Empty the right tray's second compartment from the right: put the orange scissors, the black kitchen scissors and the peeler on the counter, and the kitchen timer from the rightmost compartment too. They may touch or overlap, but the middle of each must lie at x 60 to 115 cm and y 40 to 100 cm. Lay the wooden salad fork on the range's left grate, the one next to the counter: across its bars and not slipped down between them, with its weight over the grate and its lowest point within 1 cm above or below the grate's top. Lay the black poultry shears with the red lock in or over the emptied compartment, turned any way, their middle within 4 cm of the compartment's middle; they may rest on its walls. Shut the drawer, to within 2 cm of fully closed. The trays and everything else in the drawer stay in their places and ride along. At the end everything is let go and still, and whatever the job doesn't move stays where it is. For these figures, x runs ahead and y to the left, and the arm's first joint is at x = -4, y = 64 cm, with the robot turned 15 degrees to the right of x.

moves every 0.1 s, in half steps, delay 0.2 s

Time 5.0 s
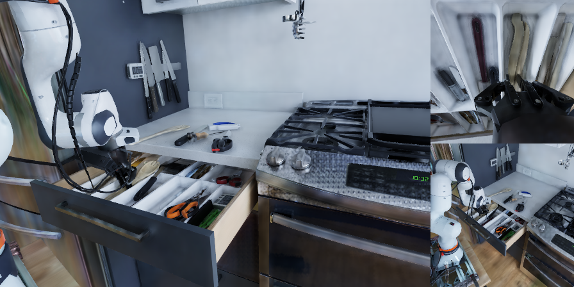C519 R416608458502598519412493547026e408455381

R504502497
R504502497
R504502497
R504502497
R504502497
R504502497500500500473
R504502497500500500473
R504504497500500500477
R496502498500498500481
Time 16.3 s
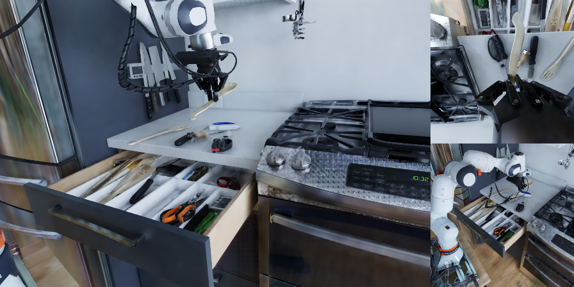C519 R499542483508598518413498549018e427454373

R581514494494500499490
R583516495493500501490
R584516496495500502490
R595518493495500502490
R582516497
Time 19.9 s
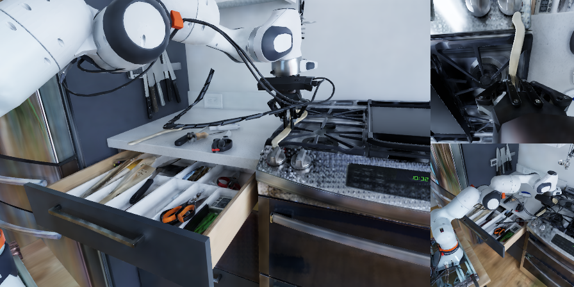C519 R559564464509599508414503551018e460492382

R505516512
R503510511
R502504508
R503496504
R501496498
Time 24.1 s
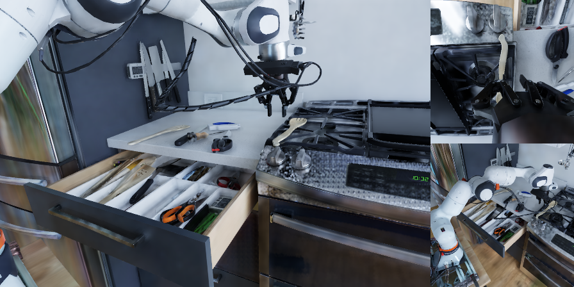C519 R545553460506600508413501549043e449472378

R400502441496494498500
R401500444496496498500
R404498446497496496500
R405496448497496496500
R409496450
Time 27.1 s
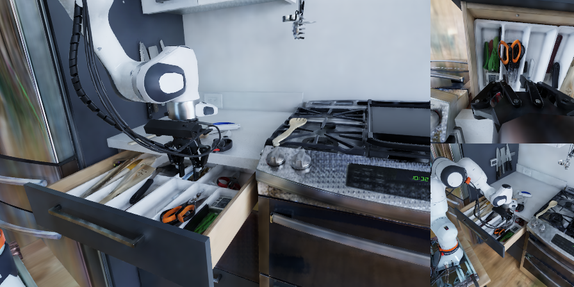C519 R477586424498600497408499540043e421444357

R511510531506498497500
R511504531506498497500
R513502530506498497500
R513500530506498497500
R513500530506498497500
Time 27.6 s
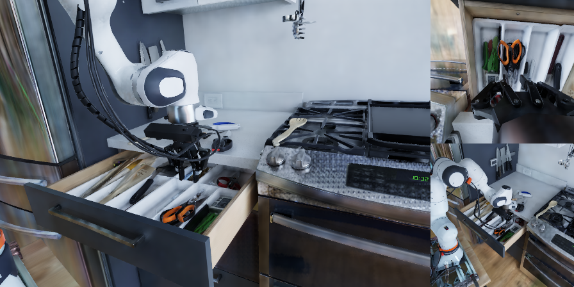C519 R477587424498600498408499540043e422444358

R511502526505496496500
R510502519
R511502513
R511502506
R508500502
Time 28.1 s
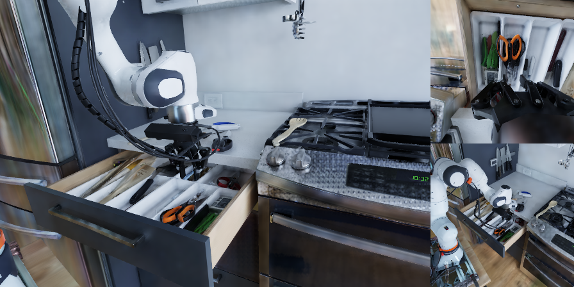C519 R477588428500600500408500539043e422445359

R505500498
R502498496
R500498496
R500498496
R499498497
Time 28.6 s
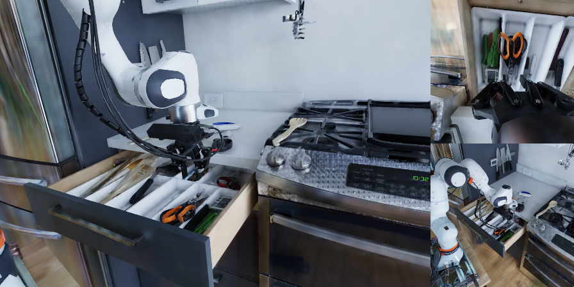C519 R478588428500600500408500539043e423446360

R497498496
R497498496
R496498498
R497498496
R497498496
R497498496
R497498496
R497498496
R497498496
R495528497
R492558498500498500500
R493570501500496500500
R495582504
R501580507
R502572508
R504562509504500500500
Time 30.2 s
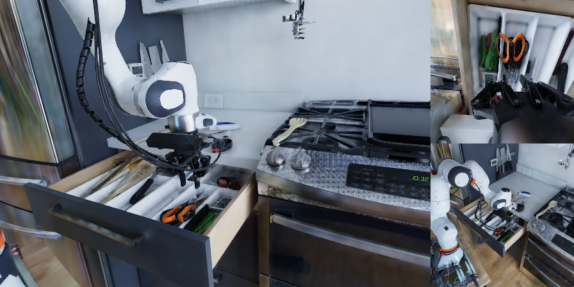C519 R476598427500600498407501536043e426448364

R505546512
R504536509
R505528507
R504526505
R501526503
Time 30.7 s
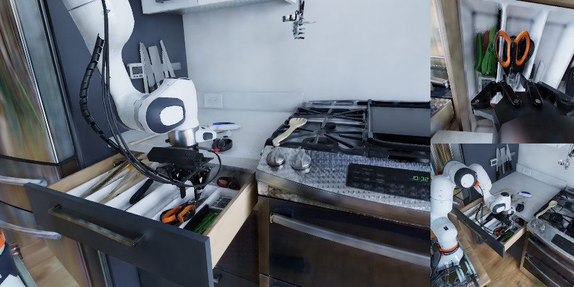C519 R476605426500600499407500536043e428452369

R500528500
R499528497
R499524497
R500518500
R501514503
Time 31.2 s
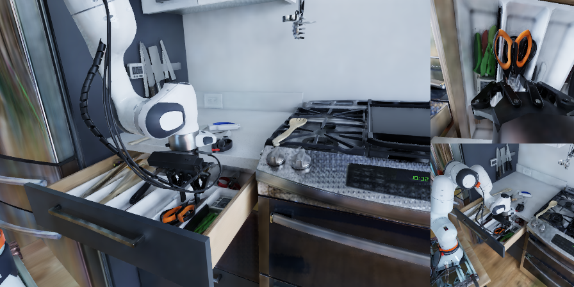C519 R476607425500600499407500536043e429453370

R501512503
R501510503
R501510503
R501510503
R501508503
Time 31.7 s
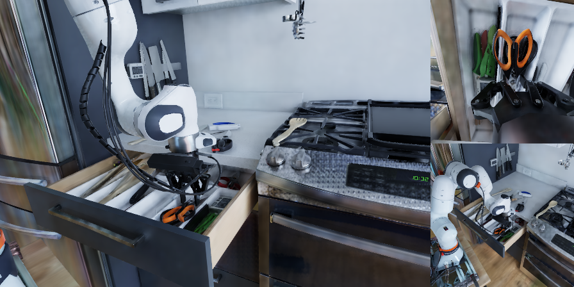C519 R476608425500600500407500536043e430453371

R501504503
hold
hold
hold
hold
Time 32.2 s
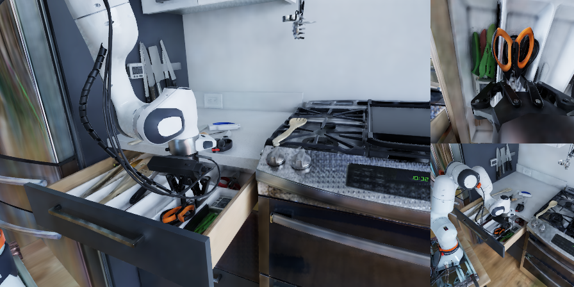C519 R476609426500600501407500537043e430454371

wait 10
R498498499497498501460
R498498499497498501460
R499500497497498501460
R499500497497500501463
R500500496497500501463
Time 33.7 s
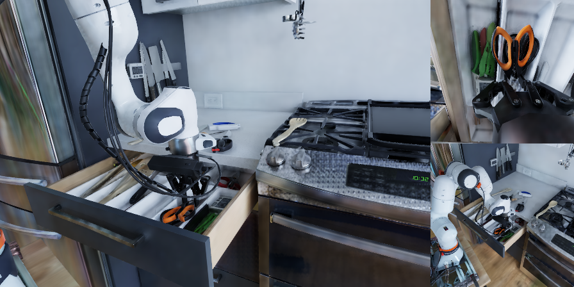C519 R476609426500600501407500536036e430454371

R500500496497500501463
R500500496
R502500496
hold
hold
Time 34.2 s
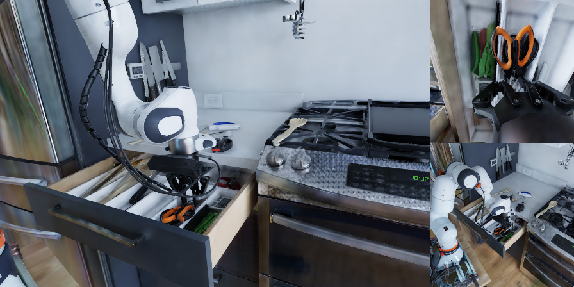C519 R475609426499600500407499536036e430454371

hold
hold
R499476497
R497454494
R495426493
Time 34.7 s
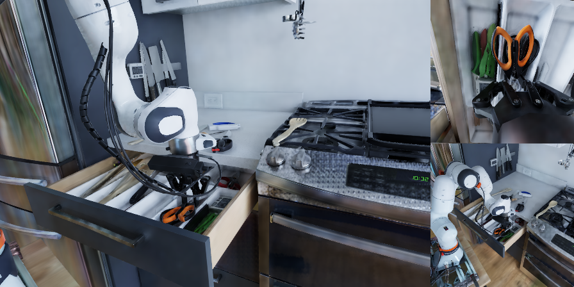C519 R476609425500600499406500535036e429452370

R493406492
R490382490
R485366485
R482354483
R479350480
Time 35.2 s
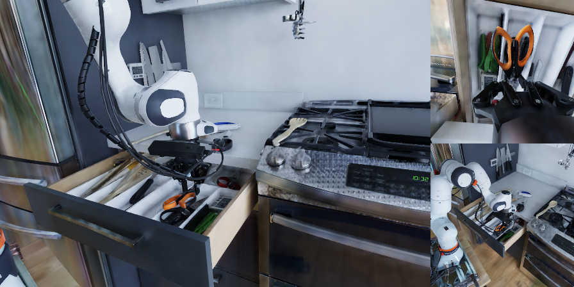C519 R477594426500600499406500535036e424447362

R479360480
R481372481
R482416483
R484456487
R487488491
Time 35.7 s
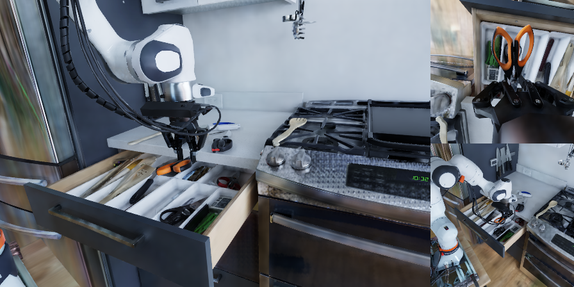C519 R476569425499600499406500535036e416440348

R489504492
R491508495
hold
R502498505
R503494506
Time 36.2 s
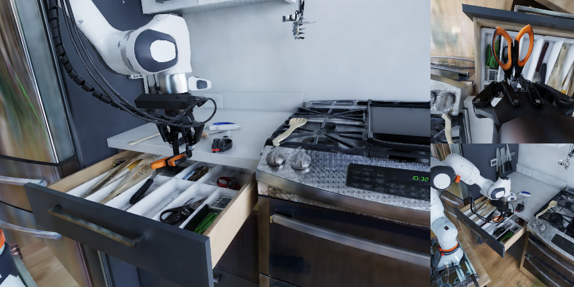C519 R474568423499600498407499536036e414439344

R505494507
R504496505
hold
hold
hold
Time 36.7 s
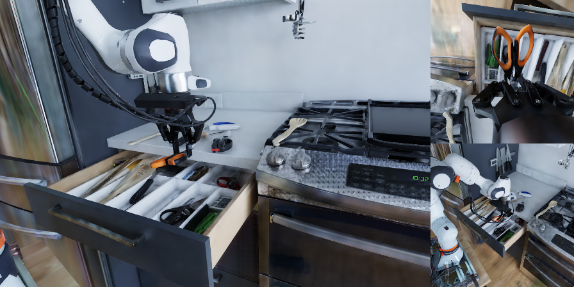C519 R475567423500600500407500536036e414439343

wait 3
R488490526
R477482551
R469476565
R462470582
R461468588
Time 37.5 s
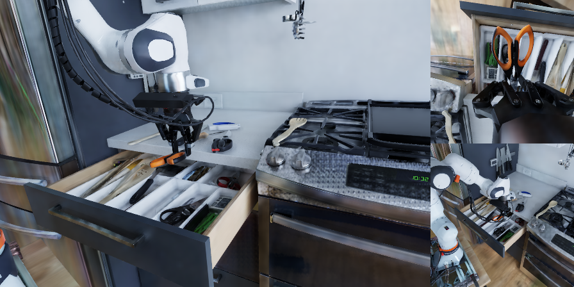C519 R472565429501600501407500536036e413439344

R460470590
R470478572494500503490
R470486575493502505490
R469490579494502506490
R465492590494504506490
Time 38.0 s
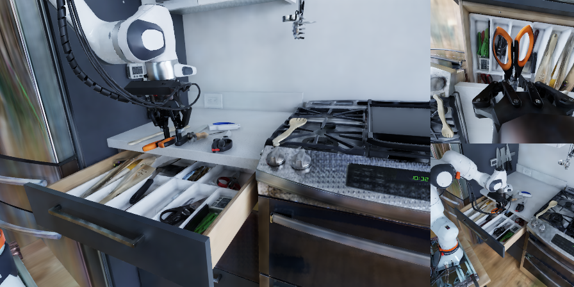C519 R465560441502600503407501536036e412439346

R469496579494504506490
R464500583496506507490
R462502586496508507490
R457502595498510508490
R462504582498508508490
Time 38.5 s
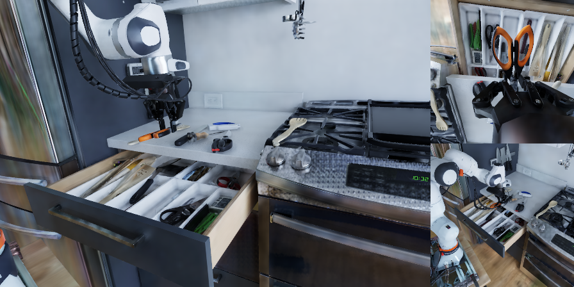C519 R459557455503600505408501539036e413441353

R459508583498508508490
R458510586500510509490
R453510595500512509490
R459510583500510509490
R457512588500510509490
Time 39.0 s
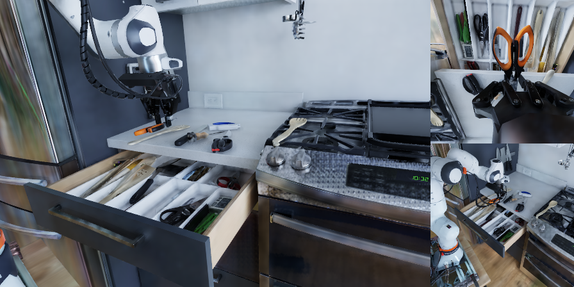C519 R452556469503600508410499543036e414444360

R457514591501510510490
R454512600501512510490
R459514587501510510490
R457514591501510510490
R456516592501510510490
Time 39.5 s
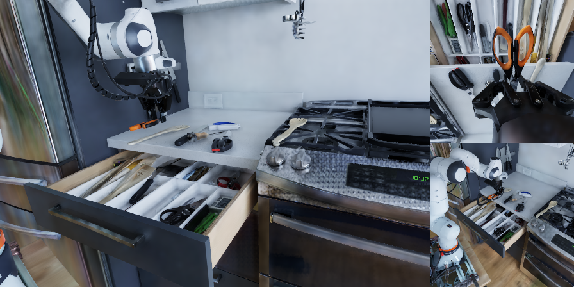C519 R446555481503599512412497548036e414447367

R452516601501510510490
R458516586500508509490
R456518590500510509490
R456518592500510509490
R454516598501510507490
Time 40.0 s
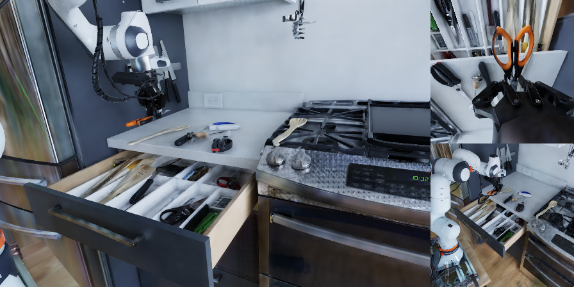C519 R439555495502599516415494552036e414451375

R459518583500508509490
R459518584498508508490
R459520587498510508490
R455518594499512506490
R460520581499510506490
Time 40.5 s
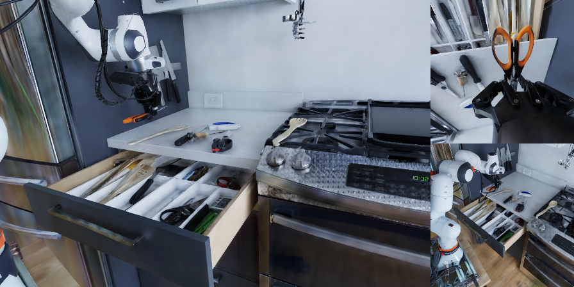C519 R432555511502598521419489557036e413458384

R461536579497508505490
R466550579497508505490
R465562586498510504490
R474556568496508503490
R483568548495504502490
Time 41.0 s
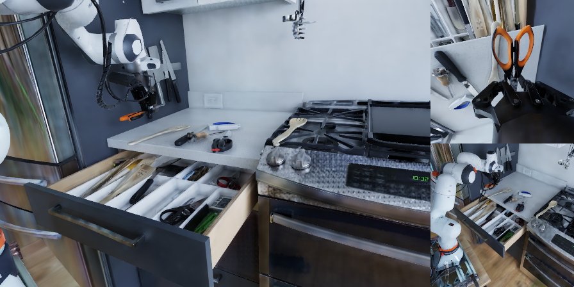C519 R425557523501597524422486561036e412465391

R495574529495502502490
R503576515495502502490
R505570512
R504556514
R502548513
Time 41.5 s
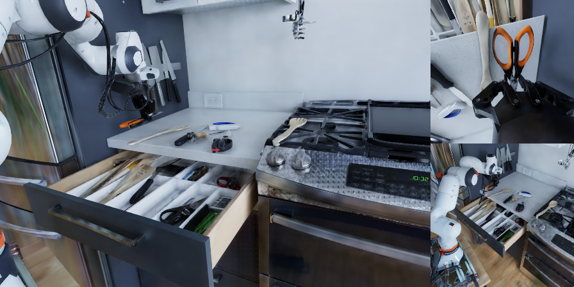C519 R423567527501597523423486562036e411473397

R502542513
R502542513
R503538511
R501538510
R501538510
